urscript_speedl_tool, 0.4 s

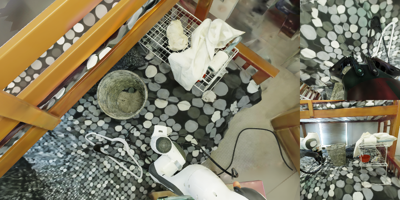R 24 1280 88, -9 99 11, -80 0 -60, 34. Camera 1411, 0 97 25, 100 0 0

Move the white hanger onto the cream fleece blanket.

speedl(in_tool([-0.002, 0.116, 0.026, 0.01, 0.10, -0.02]), a=5)
rq_move(155)
